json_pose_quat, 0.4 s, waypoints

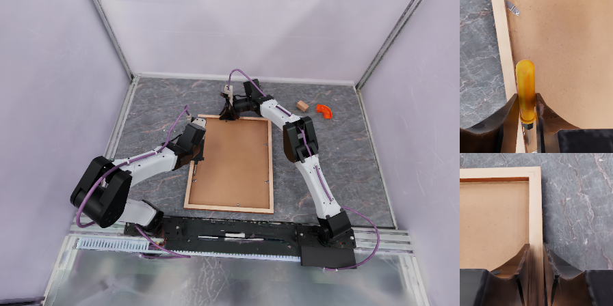R 504 101 29, 1 92 -40, 100 -2 -2, 15. L 291 179 66, 65 -7 -76, -11 -99 -1, 16. Camera -166 33 910, 48 2 -88, 6 -100 1
{"right": {"position": [0.504, 0.101, 0.029], "rotation": [0.392, -0.601, -0.581, -0.385], "gripper": 0.015}, "left": {"position": [0.291, 0.179, 0.066], "rotation": [0.016, 0.935, -0.053, 0.349], "gripper": 0.016}}

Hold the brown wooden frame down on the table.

{"right": {"position": [0.501, 0.101, 0.026], "rotation": [0.388, -0.606, -0.582, -0.379], "gripper": 0.000}, "left": {"position": [0.276, 0.183, 0.058], "rotation": [0.016, 0.934, -0.050, 0.352], "gripper": 0.000}}
